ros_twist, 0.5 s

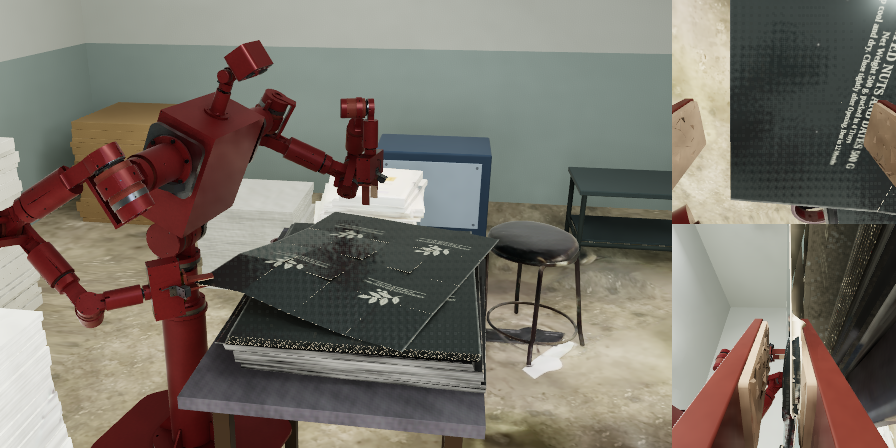R 131 -253 64, 74 67 6, 4 4 -100, 9. L 337 407 98, 2 -2 -100, 0 -100 2, 74. Camera 987 -1675 805, -32 88 -34, 94 34 0

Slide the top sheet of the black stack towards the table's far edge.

right_twist: {linear: {x: 0.053, y: 0.006, z: 0.000}, angular: {x: 0.00, y: 0.00, z: 0.00}}
right_gripper: {position: 0.000}
left_twist: {linear: {x: 0.000, y: 0.000, z: 0.000}, angular: {x: 0.00, y: 0.00, z: 0.00}}
left_gripper: {position: 0.074}
